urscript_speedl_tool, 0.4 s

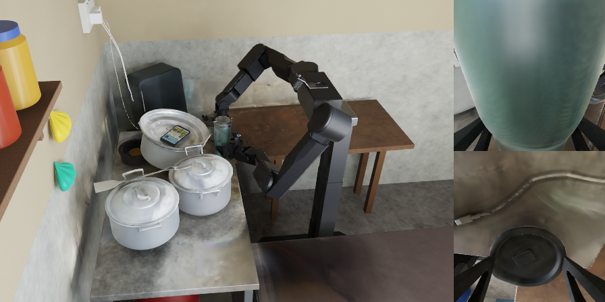R -26 1220 1983, -1 100 0, -25 0 97, 79. L -20 1209 1827, -77 4 64, 64 -1 77, 80. Camera 1268, 0 56 83, 100 0 0

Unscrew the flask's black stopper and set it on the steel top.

speedl(in_tool([-0.003, -0.011, 0.028, 0.01, 0.00, 0.04]), a=5) # right
rq_move(101) # right
speedl(in_tool([0.000, -0.001, 0.000, 0.00, 0.00, 0.00]), a=5) # left
rq_move(101) # left
